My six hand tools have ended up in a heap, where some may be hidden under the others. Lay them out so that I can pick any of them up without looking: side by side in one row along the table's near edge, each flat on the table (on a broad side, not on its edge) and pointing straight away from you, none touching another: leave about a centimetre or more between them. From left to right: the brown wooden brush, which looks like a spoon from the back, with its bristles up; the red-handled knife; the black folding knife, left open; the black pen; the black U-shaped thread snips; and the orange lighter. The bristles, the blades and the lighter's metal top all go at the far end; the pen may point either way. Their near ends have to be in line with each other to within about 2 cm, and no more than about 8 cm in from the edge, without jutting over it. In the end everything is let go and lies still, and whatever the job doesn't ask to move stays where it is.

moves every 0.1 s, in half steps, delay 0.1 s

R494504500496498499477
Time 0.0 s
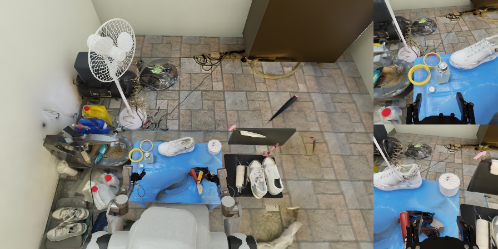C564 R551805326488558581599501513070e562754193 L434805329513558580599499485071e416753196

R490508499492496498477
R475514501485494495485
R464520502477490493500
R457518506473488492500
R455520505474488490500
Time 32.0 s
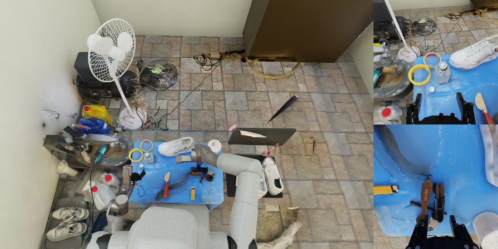C564 R528828337506600499511500599041e570707301 L434805329513558580599499485071e416753196

R511498505500494500500
R510496507499494498500
R509498505
R503498505e507506498
Re507508496
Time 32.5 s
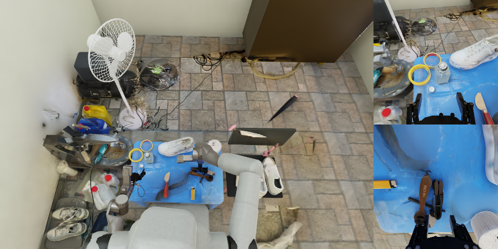C564 R531828338507600499507501600041e571707301 L434805329513558580599499485071e416753196

hold
hold
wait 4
R501508498
R502516499
R505532497
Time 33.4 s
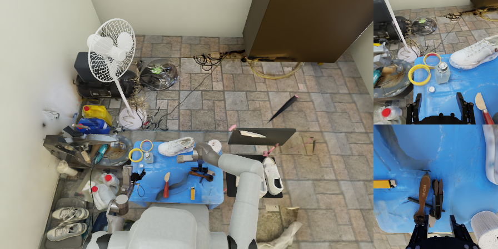C564 R531829338507600499508501600041e571709300 L434805329513558580599499485071e416753196

R507542498501498498500
R508546494
R506544495e490540491
R505538497e495538490
R500534494
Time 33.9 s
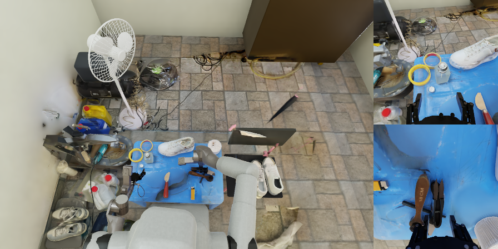C564 R533838338509600499507500600041e569715299 L434805329513558580599499485071e416753196

R499528498
R496524499
R498516499501498498486
R499510498501498498486
R498504499500498500490
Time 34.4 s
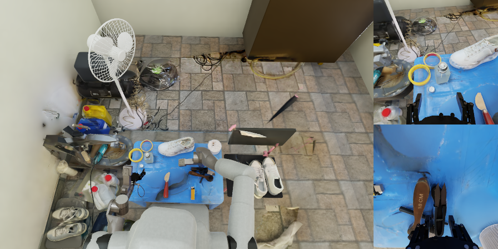C564 R533844337509600499507500600034e567720298 L434805329513558580599499485071e416753196

hold
R500500500500500500472
R498500499500500500473
R498500499500500500478
R498500499500500500478
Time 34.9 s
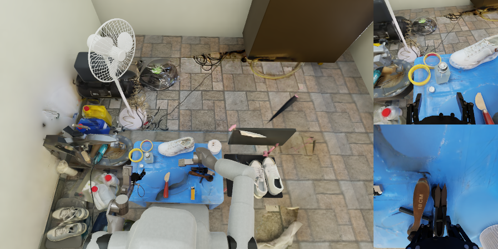C564 R533844337509600499506500600023e567720298 L434805329513558580599499485071e416753196

R500500500500500500478
R500496500
R500492500
R500476500
R500462500
R499452504e529476500
R499448504e532474499
R497460503
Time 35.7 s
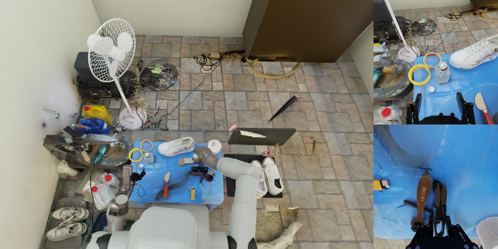C564 R533837337510600499506501600023e571716299 L434805329513558580599499485071e416753196

R497470503
R499484502
R499494502
hold
hold
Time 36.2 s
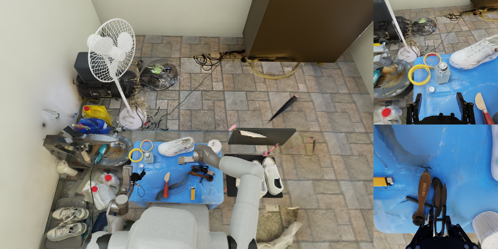C564 R533832337509600499506500600023e574714298 L434805329513558580599499485071e416753196

hold
R498498499502520501490
R498500499504540501490
R497502497504556501490
R497502495506566502490
R497504497506570502490
R496506491504572501490
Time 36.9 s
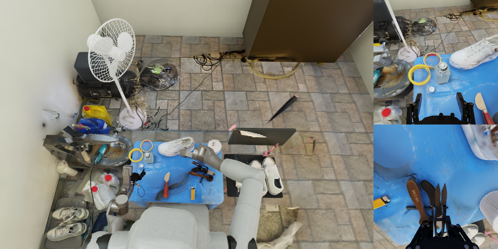C564 R534831339510599501549494587023e577721294 L434805329513558580599499485071e416753196

R495506490503564503490
R496506491503558503490
R494506486501536502490
R483510472499518504490e502510492
R469514456499520504490e504508493
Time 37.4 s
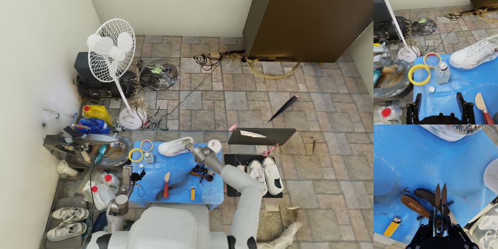C564 R532832336508600500583493555023e578734286 L434805329513558580599499485071e416753196

R465514448501526502490
R467514451501520502490
R465514448499520504490
R460514444501526504490e501512488
R462514445501524504490e501512490
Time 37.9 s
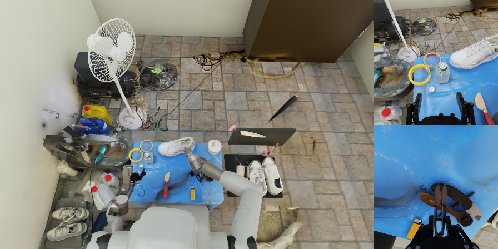C564 R524835325505600499593495536023e579738282 L434805329513558580599499485071e416753196

R466514444501522502490
R463516441501528504490
R461516443499524504490
R461518443499524504490
R458518444501524504490
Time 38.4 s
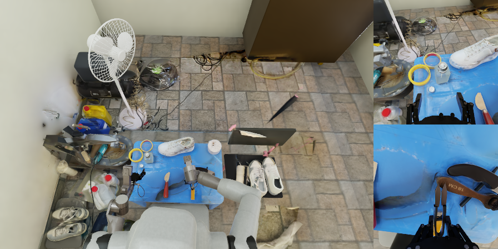C564 R516838313503600500599497516023e579743278 L434805329513558580599499485071e416753196

R465516448501520504490e492512491
R477524466501512502490e490506499
R487528481500506500490
R491528487500506500490
R495520490
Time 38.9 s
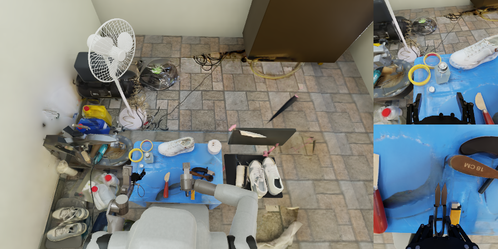C564 R508844304500600501600500500023e576746276 L434805329513558580599499485071e416753196

R500518494
R501518498
R501518498e492494512
R501516498e492492514
R503514503
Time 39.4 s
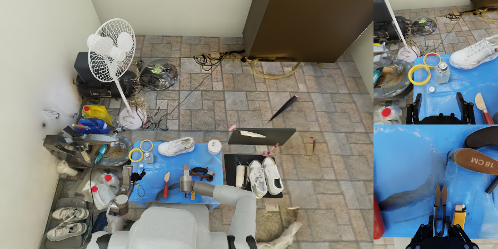C564 R508849302500600501600500498023e574747276 L434805329513558580599499485071e416753196

R501512502
R500510500
R500506500500500500514
R501504498500500500512
R500502500500500500509
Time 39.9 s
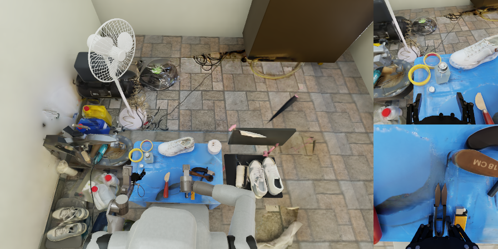C564 R508851303500600501600500498024e573747277 L434805329513558580599499485071e416753196

hold
hold
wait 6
R501492498
R500484500
R500466500
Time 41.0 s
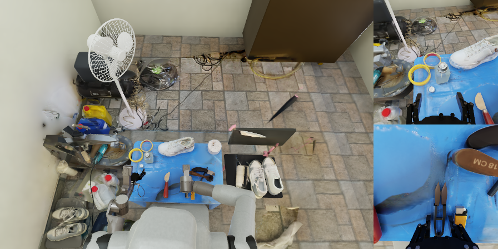C564 R508850302500600501600500499033e574747277 L434805329513558580599499485071e416753196

R499448504
R498452506
R498464506
R499480502500478500500e506476523
R499492502500454500500e499470531
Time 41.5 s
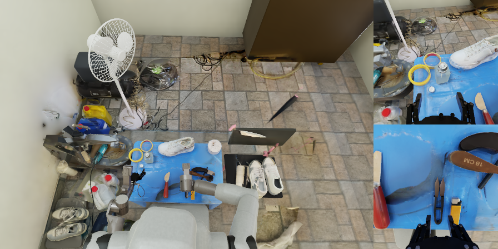C564 R508842302500600501600500499033e577745277 L434805329513558580599499485071e416753196

R503496505501432498500
R502496507502422499500
R502496507502428499500
R503496505501438498500
R507494510502462501500
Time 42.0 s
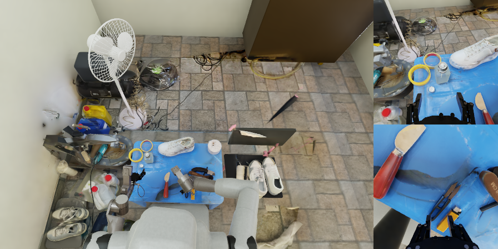C564 R508841302500600501581500559033e577737285 L434805329513558580599499485071e416753196

R518492518502484501500e516488503
R537488530503482503500
R548484541507474506500
R561482549507472506500
R561482547505472506500
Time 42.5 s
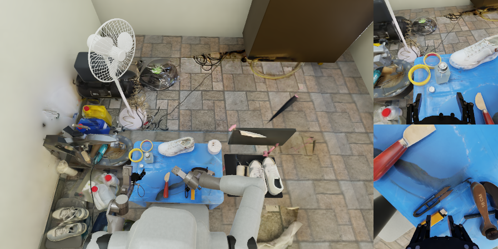C564 R515839308496600503564500577033e582730287 L434805329513558580599499485071e416753196

R548484537505482504500
R545484538505482504500
R545484538504476507500
R547486539505482506500
R540488533504486501500
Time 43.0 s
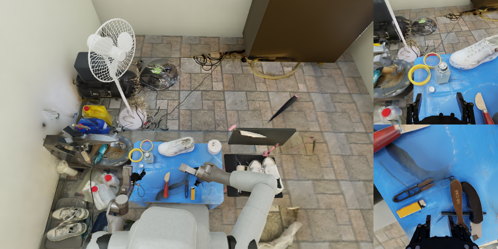C564 R526835317489599505546501589033e589719288 L434805329513558580599499485071e416753196

R529490527503486503500
R526490526503490503500
R525492520502492501500
R516494515501494502500
R513494514501496502500
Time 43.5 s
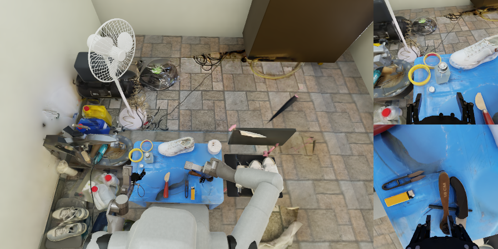C564 R533834322486599505536501593033e592713288 L434805329513558580599499485071e416753196

R513494512502494501500
R513494514502494501500
R513496514501496502500
R511496512501496502500
R508498507
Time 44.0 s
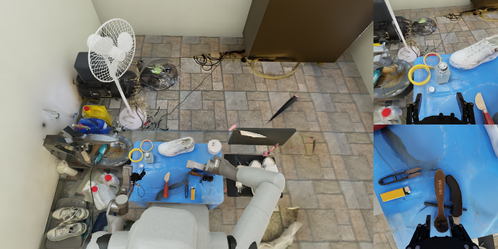C564 R535833324485599504531501595033e593711289 L434805329513558580599499485071e416753196

R503498505
hold
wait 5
R502510501
R502520501
R503538497
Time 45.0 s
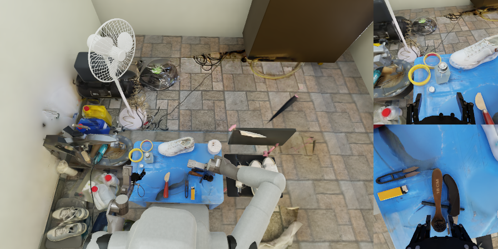C564 R536833326484599505531500595033e593711289 L434805329513558580599499485071e416753196

R503550497
R503550497
R499544496
R497538497
R494534498e487530496
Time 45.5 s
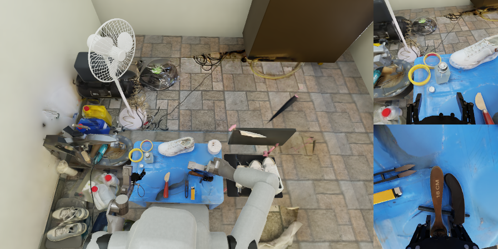C564 R537844326484599505531500595033e589717289 L434805329513558580599499485071e416753196

R496524499500500500487e492524493
R495516496500502500487
R497508497500500500492
R496504499
R498502499500500500479
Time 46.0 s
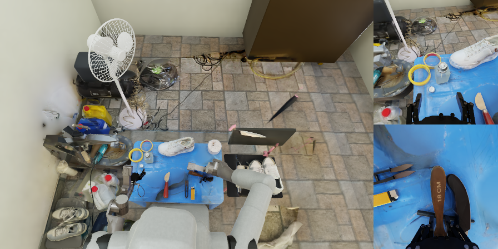C564 R536848326484599505531500595021e587721289 L434805329513558580599499485071e416753196

R498500499500500500479
R496500499500500500483
R496500499500500500483
R498500499500500500483
R499496498
R499492498
R500474500
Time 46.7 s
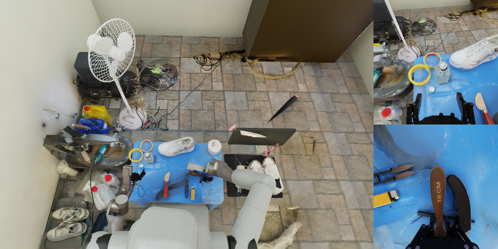C564 R536848325484599505531500595019e587721289 L434805329513558580599499485071e416753196

R501460504
R500448506
R501444504
R501456504
R499470504
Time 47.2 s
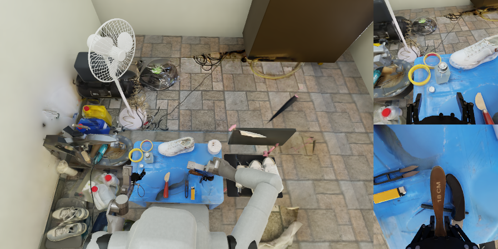C564 R536838325484599505531500595019e591715288 L434805329513558580599499485071e416753196

R501484502
R499492502
hold
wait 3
R502500501502476499490
R502500501507452498490
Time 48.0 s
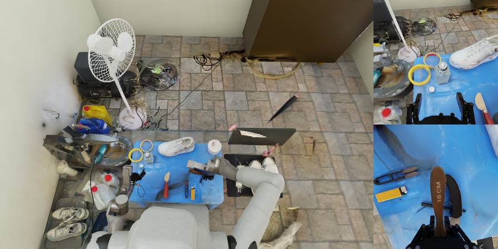C564 R536835325484599505528500596019e592713288 L434805329513558580599499485071e416753196

R503500503512432495490
R503500503514420496490
R504500501512426495490e497496503
R508500502510436495490e506508493
R486502498505462497490
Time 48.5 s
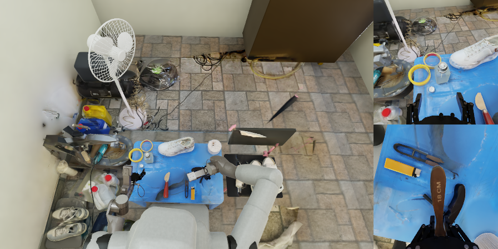C564 R536835326484599505466490593019e589709292 L434805329513558580599499485071e416753196

R474504497502482499490
R449504496502480499490
R435506494502472499490e468526511
R440506493502476499490e473528507
R438508492502478501490
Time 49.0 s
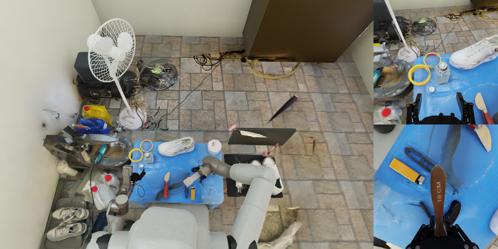C564 R526835325485599504444488582019e584711294 L434805329513558580599499485071e416753196

R433508493502474499490
R433506493502474499490
R436506492502472499490
R431508492502470499490e454522509
R435508494502474499490e457524506
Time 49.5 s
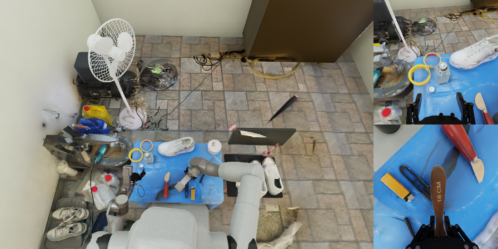C564 R510837323485599503427487567019e573715298 L434805329513558580599499485071e416753196

R432508490504474501490
R429506492504472499490
R434506491502474499490
R433506493502472501490
R433508493504470499490
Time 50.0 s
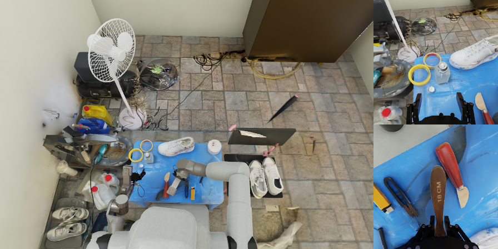C564 R492838322484599502413485548019e560719300 L434805329513558580599499485071e416753196

R437508494504474499490e452524494
R436508492502474501490e455530491
R428508491501474502490
R432506490504474501490
R433508493504474499490
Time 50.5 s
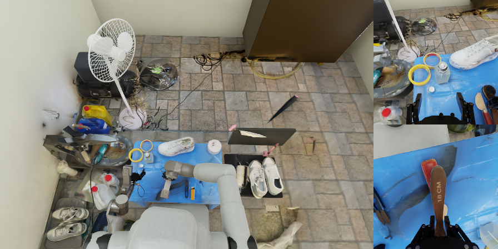C564 R475839320483599501405484525019e546724299 L434805329513558580599499485071e416753196

R437512494504474501490e446532478
R443510494504478501490e457534475
R461522491499488502490
R473528494500490500490
R484528497501494498490
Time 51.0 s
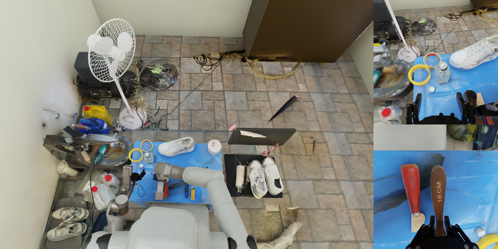C564 R462842320483599501402483505019e535730294 L434805329513558580599499485071e416753196

R485518487
R490518485495502503490
R497518495
R498520493
R498518491
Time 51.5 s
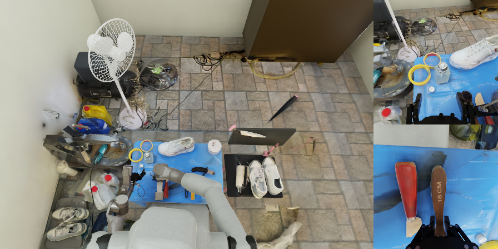C564 R461847320483599502402483503019e533741286 L434805329513558580599499485071e416753196

R498518491
R499514496
R500510494499500502490
R501506498
R504506499
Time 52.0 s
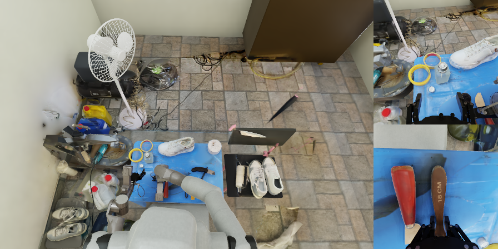C564 R460849319481598502402481504018e533745282 L434805329513558580599499485071e416753196

R504504499
R502502499
hold
hold
R502504499500500500514
R502504499499500502512
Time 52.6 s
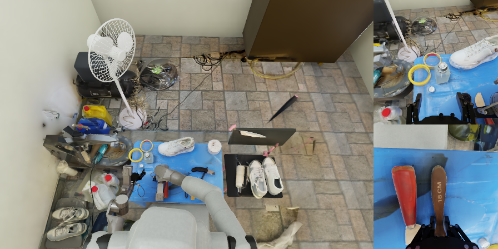C564 R461850319481598502402481504019e533745282 L434805329513558580599499485071e416753196

R502504501499500502509
R502504501
hold
hold
hold
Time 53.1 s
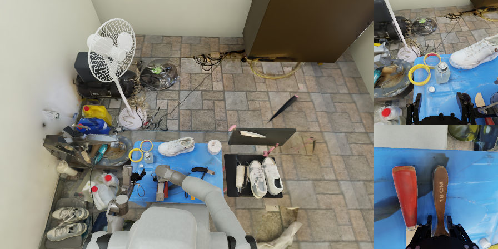C564 R461850319480598502402480504029e534745282 L434805329513558580599499485071e416753196

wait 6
R502492499
R504484499
R504466501
R503450503
R501452504
R500462506
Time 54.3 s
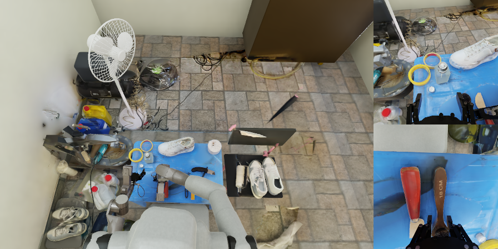C564 R462844318481598501402481504029e539745284 L434805329513558580599499485071e416753196

R499478504497520503500
R499490504493540502500
R501500498487556502500
R497500497485564502500
R499500498487560502500
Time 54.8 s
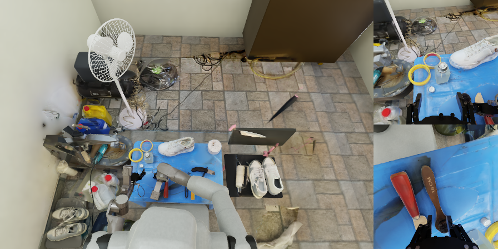C564 R463840319480598502408481535029e542747282 L434805329513558580599499485071e416753196

R495498496489552503500
R511496499494534500523
R522496502496518499523
R547494512499520496514
R565494519500528494500
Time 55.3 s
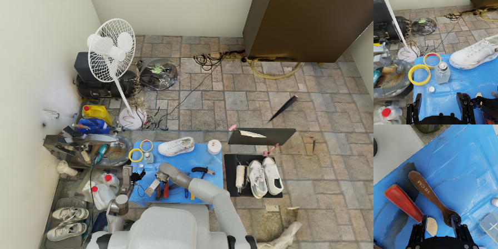C564 R464840319481598502424484563049e544750279 L434805329513558580599499485071e416753196

R552494515499522496500
R552494515499522496500e537492509
R560492516500526494500e543490509
R562492522502524492500
R559492517500524494500
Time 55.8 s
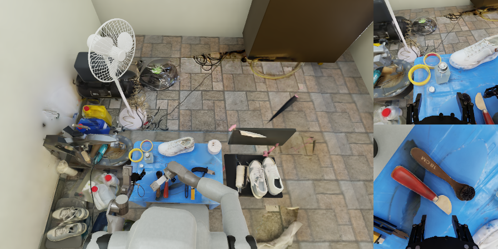C564 R481839324488599506441488580051e555749280 L434805329513558580599499485071e416753196

R563492519497528495500
R559494517497526495500
R559492517497526495500e533486508
R564492517498528493500e536482511
R562492522500522492500
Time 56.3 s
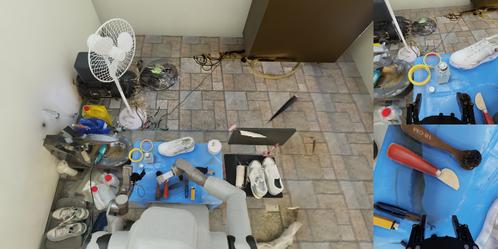C564 R496838327495600506461492592051e563748279 L434805329513558580599499485071e416753196

R559492519499524496500
R563490519497528495500
R559492517497526495500
R558492517497526495500e524480511
R563492519495528494500e527476514
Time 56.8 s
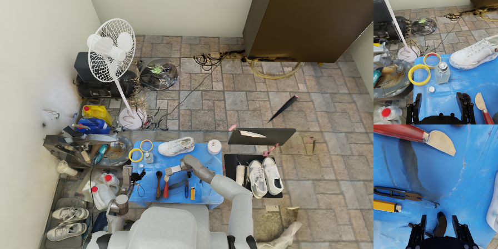C564 R512836332502600505482496598051e570746280 L434805329513558580599499485071e416753196

R564490525498524493500
R553492520497520495500
R542494512497518497500
R536494513499516498500
R530494511499514498500e511482512
